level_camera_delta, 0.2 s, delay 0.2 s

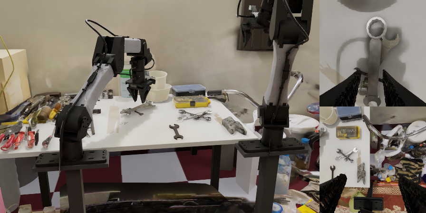R 365 146 1178, -8 90 43, 99 3 12, 94. L -92 411 1323, 1 99 13, 86 6 -51, 41. Camera 456, 0 32 95, 100 0 0

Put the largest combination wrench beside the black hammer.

R500500500 L499519496495500502501
